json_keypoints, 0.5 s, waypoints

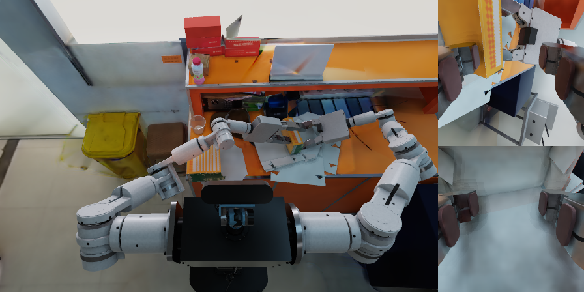R 579 -366 37, 4 82 -57, 100 -5 1, 101. L 528 -340 163, 16 -86 -48, 8 -47 88, 102. Camera -125 28 1280, 47 2 -88, 0 -100 -2
{"right": {"points": [574.0, -465.1, 104.9, 518.6, -363.5, 36.6, 639.4, -369.3, 37.2]}, "left": {"points": [508.9, -236.7, 221.1, 532.7, -369.1, 216.8, 522.4, -311.3, 109.9]}}

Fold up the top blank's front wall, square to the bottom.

{"right": {"points": [573.9, -465.2, 105.0, 518.9, -363.6, 36.7, 639.0, -369.3, 37.3]}, "left": {"points": [508.5, -240.7, 222.3, 532.2, -373.2, 220.7, 522.5, -317.5, 112.6]}}
